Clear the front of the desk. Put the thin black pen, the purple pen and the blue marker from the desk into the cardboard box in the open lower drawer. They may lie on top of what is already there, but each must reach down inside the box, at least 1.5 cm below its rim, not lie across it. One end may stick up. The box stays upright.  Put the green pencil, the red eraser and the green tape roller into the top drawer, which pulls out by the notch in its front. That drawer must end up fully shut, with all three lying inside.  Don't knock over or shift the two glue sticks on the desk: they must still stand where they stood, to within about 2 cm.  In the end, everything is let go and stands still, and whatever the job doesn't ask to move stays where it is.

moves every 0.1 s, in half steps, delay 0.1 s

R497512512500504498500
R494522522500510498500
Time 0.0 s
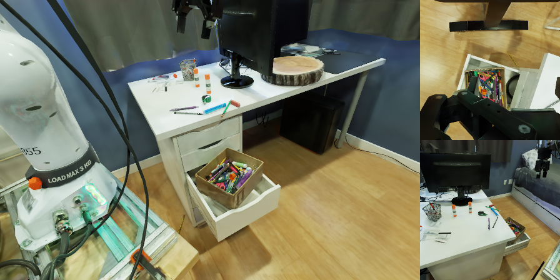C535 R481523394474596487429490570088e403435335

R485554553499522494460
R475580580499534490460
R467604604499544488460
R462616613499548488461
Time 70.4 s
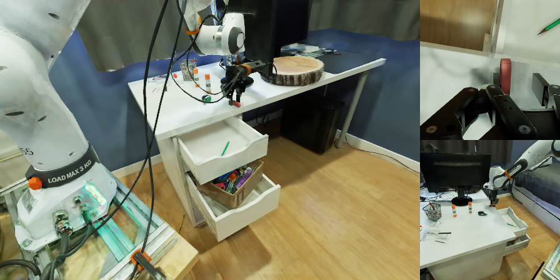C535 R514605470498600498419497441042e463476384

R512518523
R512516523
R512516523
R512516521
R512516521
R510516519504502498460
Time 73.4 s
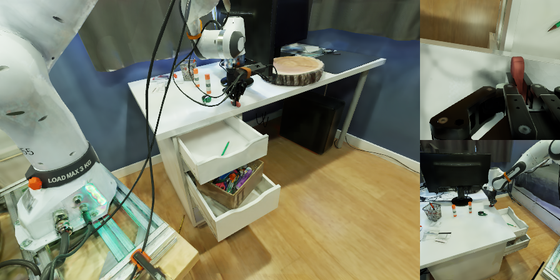C535 R516608473500600499419500442012e464480386

hold
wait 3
R498486496
R501470494
R500450478502522500490
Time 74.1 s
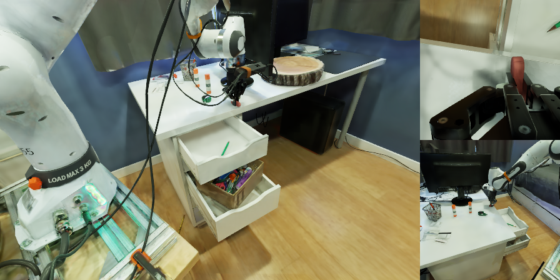C535 R516607473500600499419500442012e464479385

R497436460502544502490
R492440427502568502490
R488448401502582504490
R483470390502588504490
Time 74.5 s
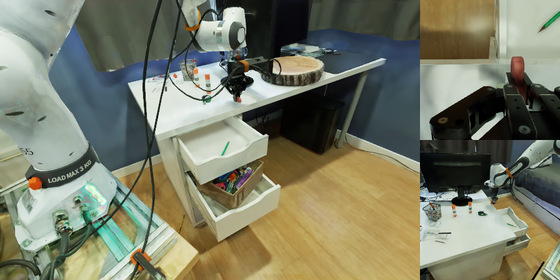C535 R517599467501600498408501461012e461472382

R481486390504592502490
R482510408506594501490
R480526424508594501490
R483546440508594501490
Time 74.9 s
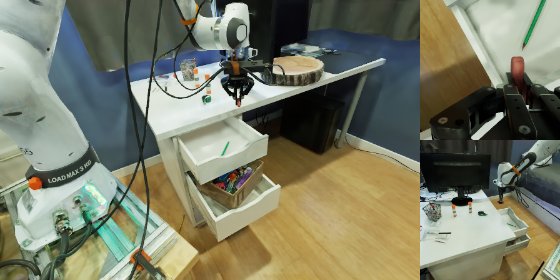C535 R516597451500600496400501507012e457463377

R484562452508594499490
R487584465506590499490
R488600475506586499490
R491632489506560501490
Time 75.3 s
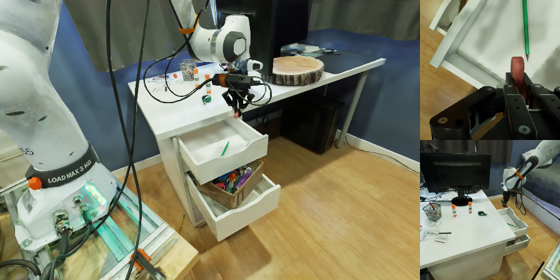C535 R515606440500600497414502552012e457463377

R496662498508534501490
R499672506508516501490
R505672512506508503490
R510638521506506501490
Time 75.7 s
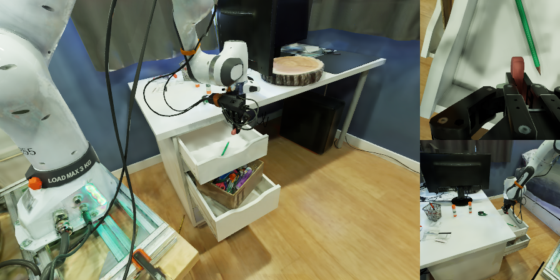C535 R512625436500600497426502567012e461471382

R516604529506504501490
R517568532506502499490
R518544530506502499490
R514530525
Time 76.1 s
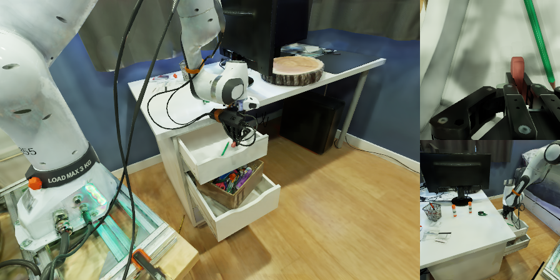C535 R512638436499600497426501568012e465482386

R512526523
R508524521504502498514
R506524519504502500514
R504524518504502500514
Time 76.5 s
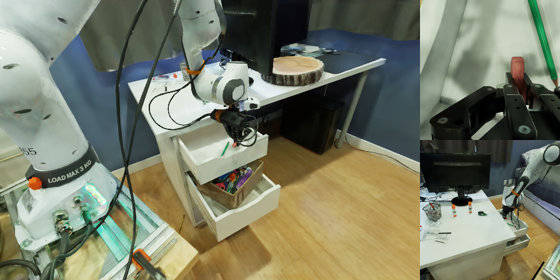C535 R513639437500600498426501568016e465483387

R504524518506502501505
R505522516
R503516512
R501510510
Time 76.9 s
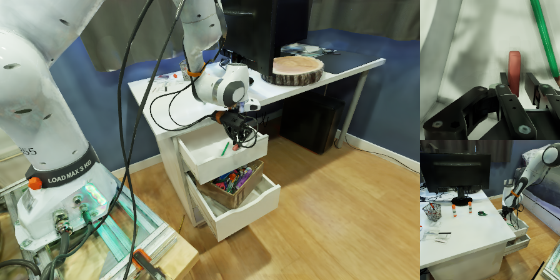C535 R514641438500600499427501568025e466485388

R499502506
R498496504
R498494500
R498494498
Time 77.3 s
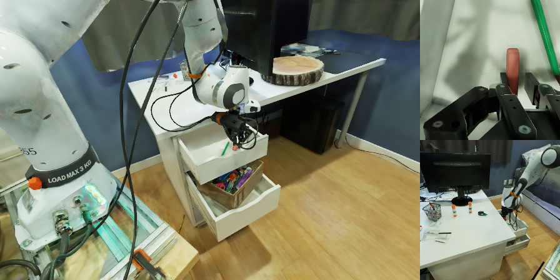C535 R514643439500600500428500569025e466487388

R498494496
R498494496
R498494496
R498494496
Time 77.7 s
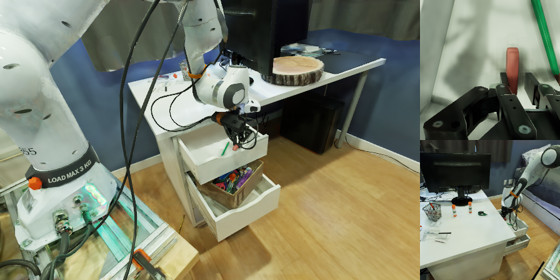C535 R514642439500600500427500568025e467487388

R498494496
R496494498
R496494498
R496496498
R496496496
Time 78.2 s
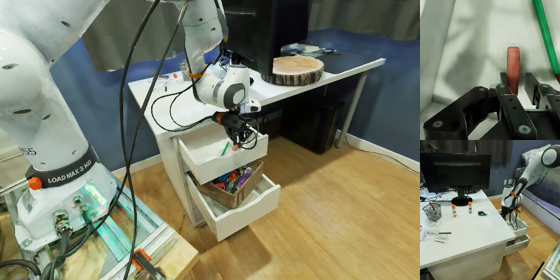C535 R514642439500600501427499568025e467487388

R496498496
R496498496
hold
hold
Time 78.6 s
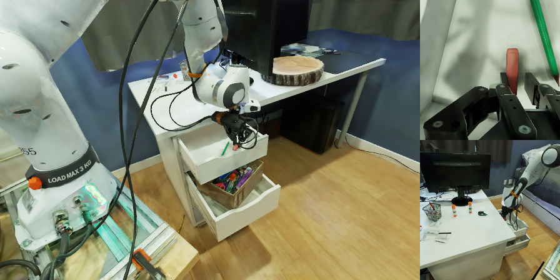C535 R514642439499600500427499568025e467486387

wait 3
R502484500
R502468500
R502424500498498500500
R498384498
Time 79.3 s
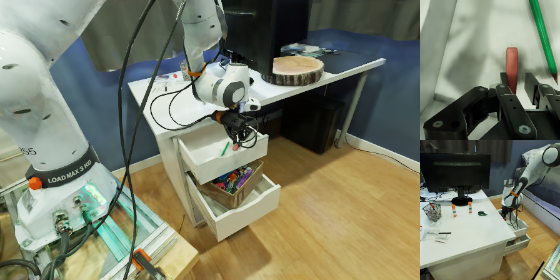C535 R514640439500600501427499568025e466484387

R494348496498484502540
R491326493498474502540
R482318498498464502540
R474322504496458504539
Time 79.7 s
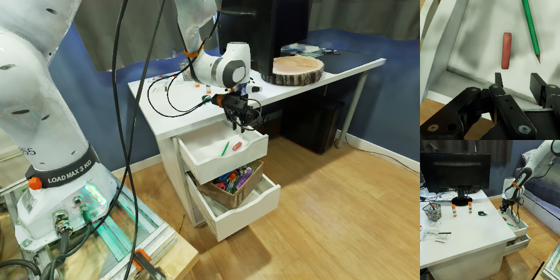C535 R516620441501600502422500562042e461471382

R453346536496454504530
R436370565496450502521
R419414598498452502511
R412452619496454502500
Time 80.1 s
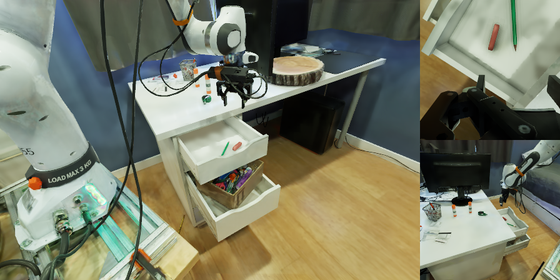C535 R510596448500600501410500543075e452458376

R413484631496460502500
R422500640496466500500
R431512645496470500500
R439520649496470498500
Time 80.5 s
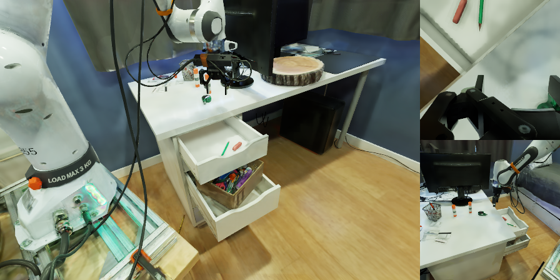C535 R493590467499600502403498524075e446457381

R450528642496468498500
R457532633496466498500
R477536600496470498500
R498536572496474498500
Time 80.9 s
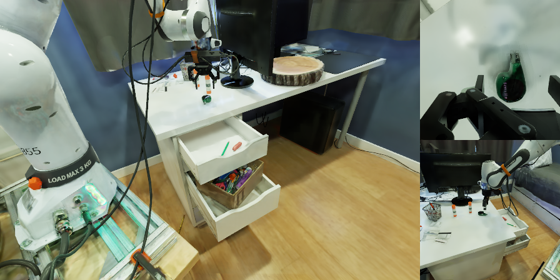C535 R481591485498600502400498507075e445463390

R517530542496484498500
R524524524496490496500
R525516516496496496500
R523512514496498496500
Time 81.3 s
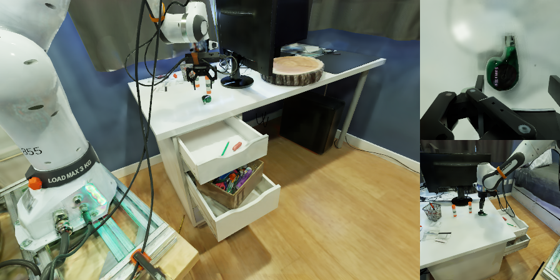C535 R479594491498600502400498499075e446467393

R521510512496498496500
R519510512496498496500
R517510513
R511508511
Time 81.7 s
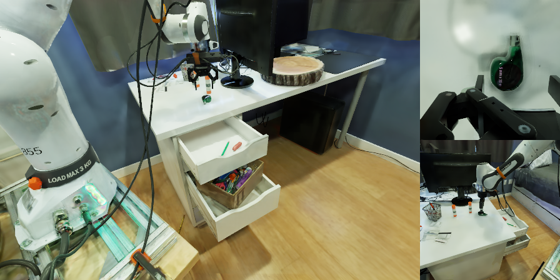C535 R480594491499600500400499498075e447469394

R505506508
R499502506
R498498502
R498496500
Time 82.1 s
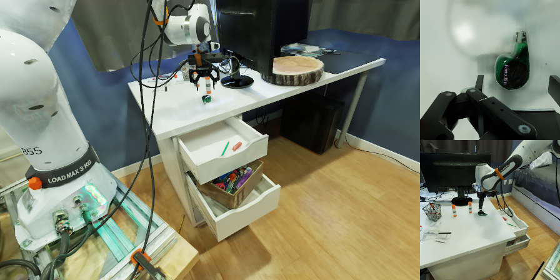C535 R482596493500600500400500497075e448471395

R498496498
R500496496
R500496496
R501496494
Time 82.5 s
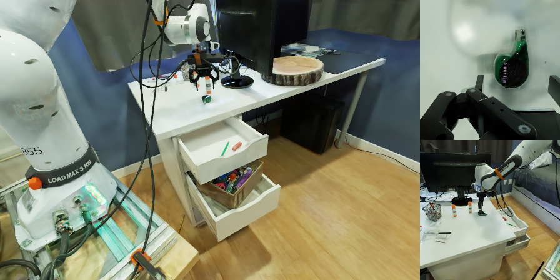C535 R481596493500600500400500498075e448471395

R501496494
R500496496
R500496496
R500496496
R500496496
R500496496
R500498496
R498500496
R498500496
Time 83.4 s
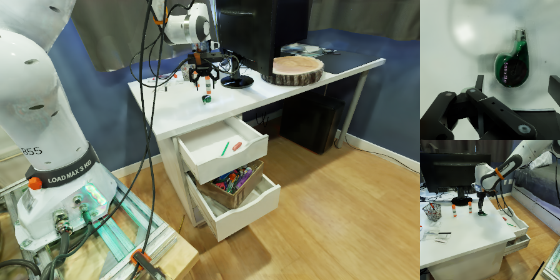C535 R482595493500600500400500498075e448471395

R498502496
R498500496
hold
hold
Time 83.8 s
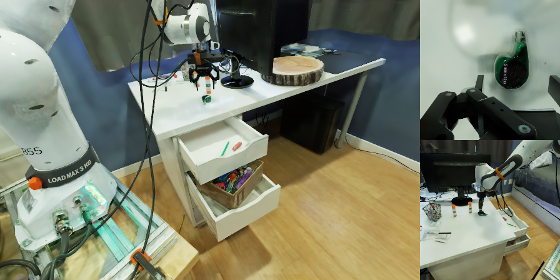C535 R482595492500600500400500498075e448470395

hold
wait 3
R500516504500496500500
R499532506500492500500
R497556508500492500500
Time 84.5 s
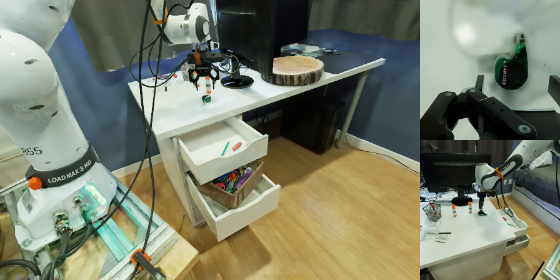C535 R481595492500600499400500498075e447470395

R499578512502490502500
R499580516502492502500
R502572518504494502500
R504552520504494500500
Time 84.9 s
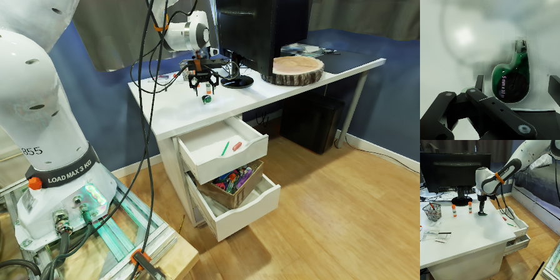C535 R480603490500600498400500495075e448473397

R508534525504494500500
R508520527504496500500
R508514527504496500500
R508514527504496500500
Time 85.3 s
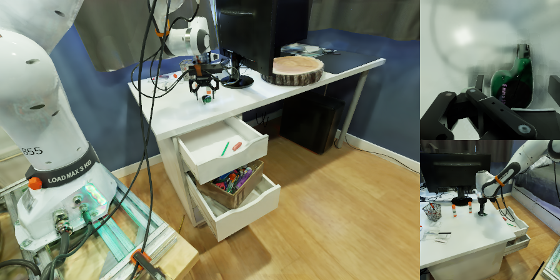C535 R480606490500600498400500495075e449475398

R506516525
R506516523
R504516520
R505512514502498500460
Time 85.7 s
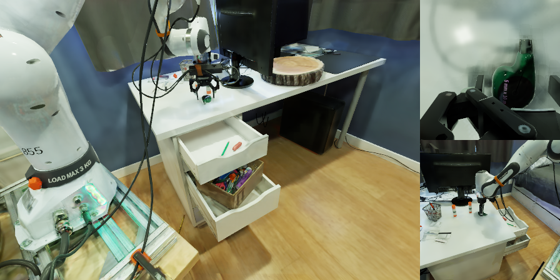C535 R481607491500600499400500494075e449476398

R503508510502498500460
R502502504502498500460
R500496500500500500460
R500494498500500500460
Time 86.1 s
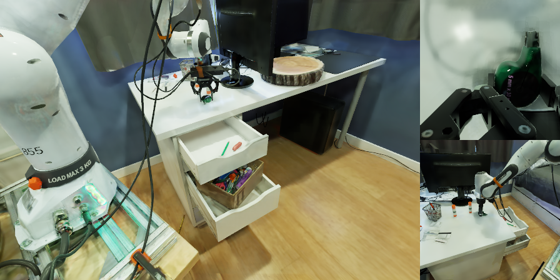C535 R481609493500600500400500493051e450478399

R498496496500500500460
R496496496500500500460
R496496496500500500460
R496496496
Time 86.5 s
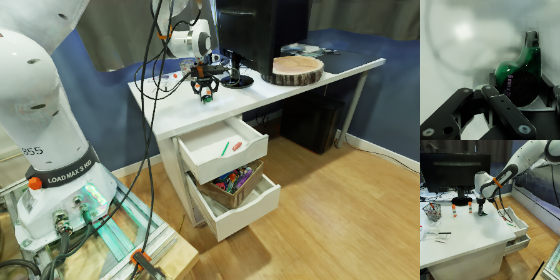C535 R481609494500600500400500493050e450478399

R496496496
R496496496
R496496496
R496496496
R496496496
R498496496
R498496496
R498496496
R500496496
hold
